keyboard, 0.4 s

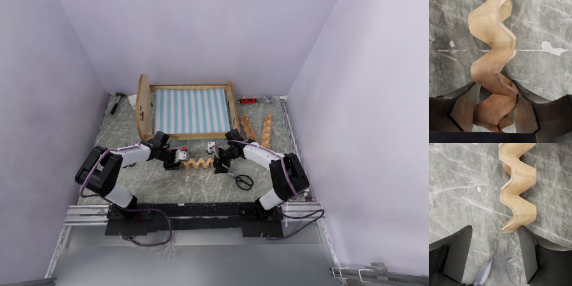R 61 917 409, -72 69 -8, -3 8 100, 62. L -128 954 428, 68 73 4, 0 6 -100, 42. Camera 974, 5 86 51, 100 -6 0

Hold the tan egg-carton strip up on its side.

R> a3 w1 i1 x1 L> a1 x2
